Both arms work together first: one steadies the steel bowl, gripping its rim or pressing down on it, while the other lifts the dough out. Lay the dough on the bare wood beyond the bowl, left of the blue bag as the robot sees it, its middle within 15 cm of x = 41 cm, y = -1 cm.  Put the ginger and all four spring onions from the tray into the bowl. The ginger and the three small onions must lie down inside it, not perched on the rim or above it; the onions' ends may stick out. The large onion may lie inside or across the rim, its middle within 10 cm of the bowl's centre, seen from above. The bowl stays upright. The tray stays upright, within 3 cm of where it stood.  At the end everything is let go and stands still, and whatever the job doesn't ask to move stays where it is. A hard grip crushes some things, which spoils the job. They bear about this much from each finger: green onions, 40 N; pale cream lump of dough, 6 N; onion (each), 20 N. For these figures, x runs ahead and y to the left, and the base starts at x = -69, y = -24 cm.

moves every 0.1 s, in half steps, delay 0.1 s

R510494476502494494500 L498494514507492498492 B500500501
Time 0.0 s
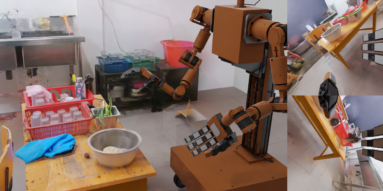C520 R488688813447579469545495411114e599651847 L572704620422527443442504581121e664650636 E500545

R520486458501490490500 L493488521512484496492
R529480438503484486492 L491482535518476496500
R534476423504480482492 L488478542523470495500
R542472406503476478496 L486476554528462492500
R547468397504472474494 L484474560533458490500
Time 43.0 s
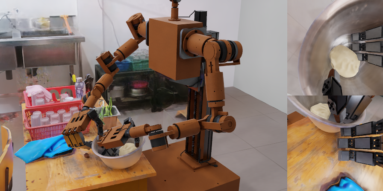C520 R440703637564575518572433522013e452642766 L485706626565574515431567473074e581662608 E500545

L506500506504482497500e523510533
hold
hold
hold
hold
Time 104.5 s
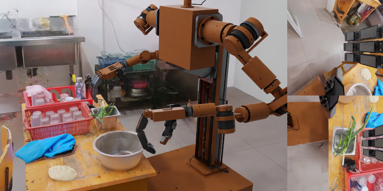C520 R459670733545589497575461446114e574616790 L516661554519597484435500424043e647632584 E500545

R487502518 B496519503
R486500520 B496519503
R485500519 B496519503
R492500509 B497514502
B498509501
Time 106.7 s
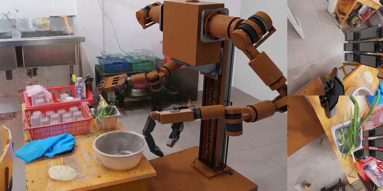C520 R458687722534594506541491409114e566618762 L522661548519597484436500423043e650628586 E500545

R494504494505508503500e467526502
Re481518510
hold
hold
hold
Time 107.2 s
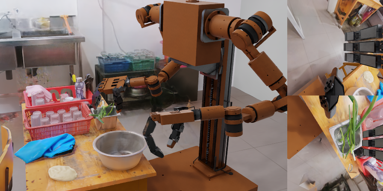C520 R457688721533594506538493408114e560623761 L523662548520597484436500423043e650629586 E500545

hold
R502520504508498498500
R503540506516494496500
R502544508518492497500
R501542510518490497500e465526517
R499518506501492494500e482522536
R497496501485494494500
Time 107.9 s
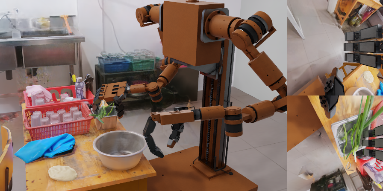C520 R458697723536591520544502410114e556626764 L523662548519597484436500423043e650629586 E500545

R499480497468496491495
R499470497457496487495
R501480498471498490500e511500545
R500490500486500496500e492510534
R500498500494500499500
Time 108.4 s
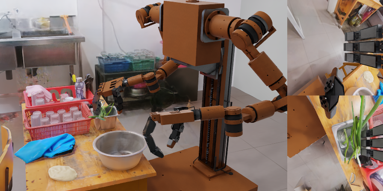C520 R458693723543590498545476414109e559626773 L522662548519597484436500423043e650629586 E500545

hold
hold
hold
R508506507489492498500
R513514514477484496500
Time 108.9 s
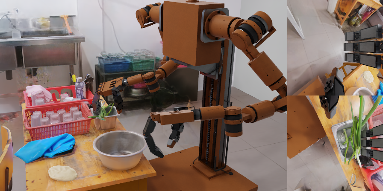C520 R458692723543590496546474415109e559626777 L522662548519597484436500423043e650629586 E500545

R518520522471482495500
R519522523467480493500
R515520522473484491495
R511518518477488491495
R499512506487496486494
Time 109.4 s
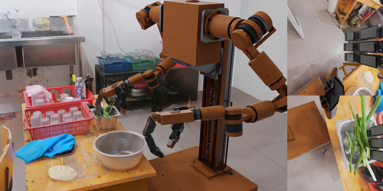C520 R462698727550584479555450433103e558625797 L523662548519597484436500423043e650629586 E500545

R490508497498500480492
R483502481497506473490
R476500477503508467489
R480498475500508472496
R483496481502506480493
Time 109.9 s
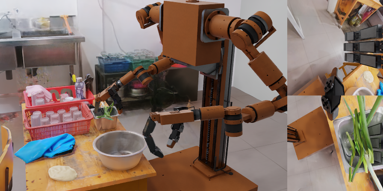C520 R458700725568570478540439432076e553629788 L522662548519597484436500423043e650629586 E500545

R491498492503502490500
R497498494
hold
hold
hold
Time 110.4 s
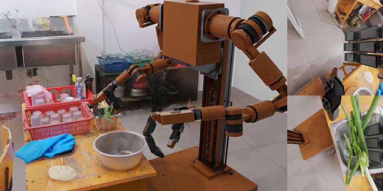C520 R457700724571567479537438431077e547632785 L523662548520597484436500423043e650629586 E500545

hold
R504496505501492498500
R508492509505482496500
R509492512507474495495
R509492512507470495495
R507494511506476497490
R504494509504480500489
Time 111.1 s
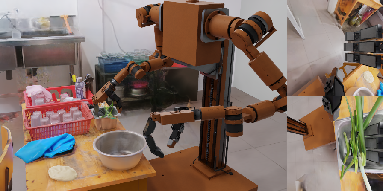C520 R459698727576565498549441436063e540634793 L523662548520597484436500423043e650629586 E500545

R500504507503484502489
R494512506502488504489e475500536
R491522504501490505489e473500535
R485530505503490506489
R486530504501492505489
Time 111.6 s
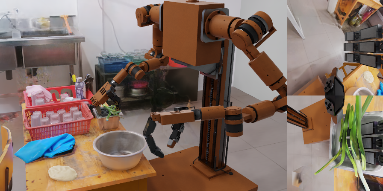C520 R458702728573567509559443442037e534635801 L523662548519597484436500423043e650629586 E500545

R485528503501492505489
R500500500500500500500 B500500500
R500500500500500500489
R494500490496498502495
R498498496
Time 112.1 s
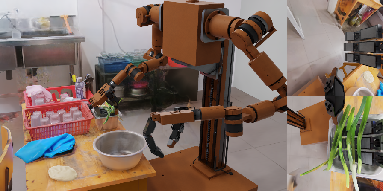C520 R456701725573569506559442444019e532635801 L523662548519597484436500423043e650629586 E500545

R500500500500500500492
R500500500500500500494
hold
hold
hold
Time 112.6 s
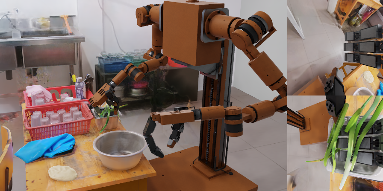C520 R456701725573569506559442444010e532635801 L523662548519597484436500423043e650629586 E500545

hold
hold
R502498501500502500515
R502498501500502500515
R502496501501502498511
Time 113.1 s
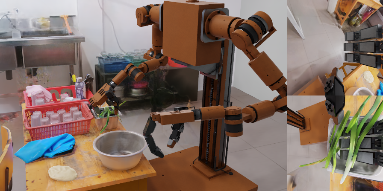C520 R457701725573569506559442444023e533635801 L523662548519597484436500423043e650629586 E500545

R503494502501504498510
R505494503501506498512
R505494503498506499512e500498507
R507496504498506499511e501498510
R505496507503506499512
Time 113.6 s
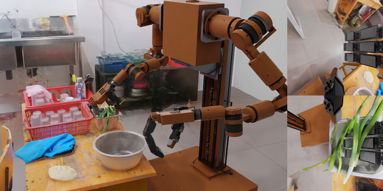C520 R457700725573568502556441442047e534635801 L523662548519597484436500423043e650629586 E500545

R505496503501508498510
R507496500500510500510
R507496500498512503510
R508496498498514503510
R509496501499512506510
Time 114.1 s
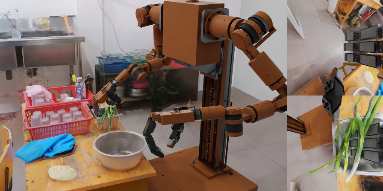C520 R459699725573568495551441437070e540633799 L523662548519597484436500423043e650629586 E500545

R511498502496508507510
R511500504497504512511
R515500506497504517511
R518500508498502524512
R519502511499500530511
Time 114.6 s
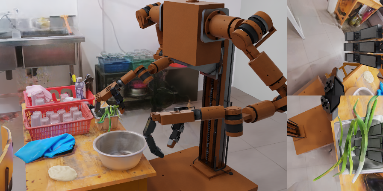C520 R462699725562577487555445437097e550629800 L523662548519597484436500423043e650629586 E500545

R517502514503500527509e523474541
R517502514505498524508e494486554
R507500511504498516500
R503500506503498506500
hold
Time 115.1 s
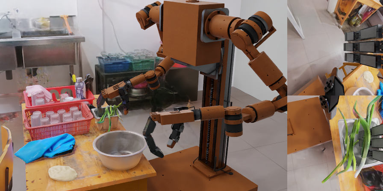C520 R465699727548587487563455437106e555624807 L523662548519597484436500423043e650629586 E500545

hold
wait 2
R500498500501502505500
R499496497502504508500
R497494498504504509506
R495492497505504512506
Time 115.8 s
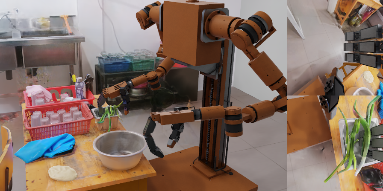C520 R465699727545589488564459435108e555624807 L523662548519597484436500423043e650629586 E500545

R497488498504504514500
R498486496504504514500
R497484498503502511500
R497482498502502508500
R498472499501502505500
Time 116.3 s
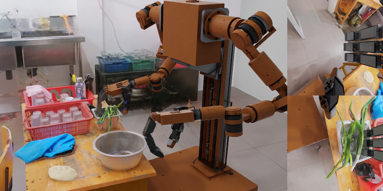C520 R465696727535593489566468432111e555624806 L523662548519597484436500423043e650629586 E500545

R499460502500500504500
R500448504498498503500
R499440506498498503500
R500440512498496503500e534470508
R504446516499494502500e536466514
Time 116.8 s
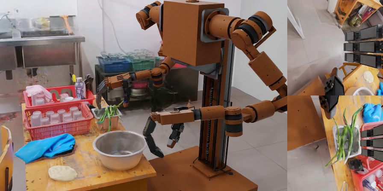C520 R464683727530595489568470433111e558621810 L523662548519597484436500423043e650629586 E500545

R521454535498490499500
R534458549494488499500
R543476557496488500500
R548494560498488499500
R548500558503488499500e490434577
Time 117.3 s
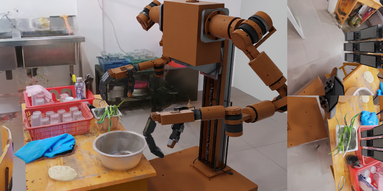C520 R471673738532594488574467441111e561608826 L523662548519597484436500423043e650629586 E500545

R547500550503488499500e493434561
R529500530502494501500
R509500512
hold
hold
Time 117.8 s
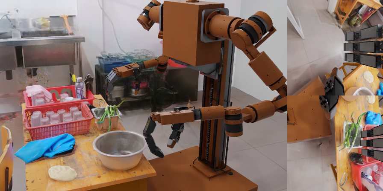C520 R479673747532594491577468445111e558596839 L523662548519597484436500423043e650629586 E500545

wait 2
R530500524504492505500
R560502548510484510500
R582508566515478513500
R596510574516474516500
R597514572516476516500e498438527
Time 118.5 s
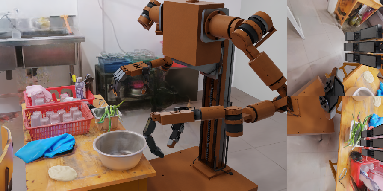C520 R492674757525597501585479453111e554587847 L523662548520597484436500423043e650629586 E500545

R592514565513480514500e516452509
R578522545508486509500
R557530529504494505500
R538548515500498504500
R525564510
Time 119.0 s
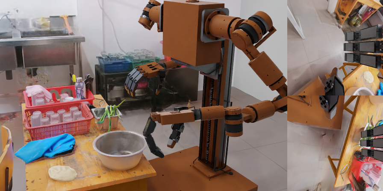C520 R513681771515598512592490463111e556581849 L523662548519597484436500423043e650629586 E500545

R509566501496502502500
R497564494495504501500e520554458
R488550489495506501500e518544462
R486536488495506501500
R473520480493506500500
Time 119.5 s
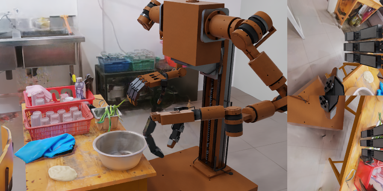C520 R514697770515599507591489460111e559593841 L523662548519597484436500423043e650629586 E500545

R459510474496506500500
R455506474496504500500
R451504477496504500500
R450496490500494500500
R453488505505482499500
